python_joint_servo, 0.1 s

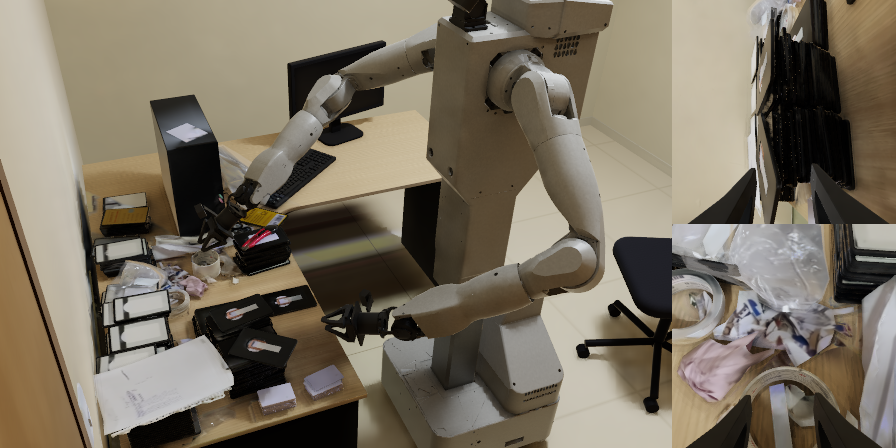R joints -57 -35 89 58 -91 -10 -23, 802 -245 112, 74 1 -67, 3 -100 2, 38. L joints 14 57 -55 -88 -33 -7 -19, 569 249 137, 79 -56 -23, -27 2 -96, 33. Torso joints -169. Base. Head 0 50. Camera 1000 1489 1349, -28 -77 -56, -94 34 0
right.servo_j([-0.996, -0.605, 1.552, 1.018, -1.594, -0.174, -0.402])
right.gripper.move(0.038)
left.servo_j([0.248, 0.989, -0.956, -1.537, -0.579, -0.120, -0.326])
left.gripper.move(0.033)
torso.move(-0.169)
base.move(0.000, 0.000, 0.000)
head.move(0.000, 0.881)

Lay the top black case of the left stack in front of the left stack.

right.servo_j([-1.015, -0.625, 1.572, 1.054, -1.520, -0.210, -0.402])
right.gripper.move(0.039)
left.servo_j([0.248, 1.011, -0.950, -1.492, -0.604, -0.189, -0.397])
left.gripper.move(0.029)
head.move(0.000, 0.882)
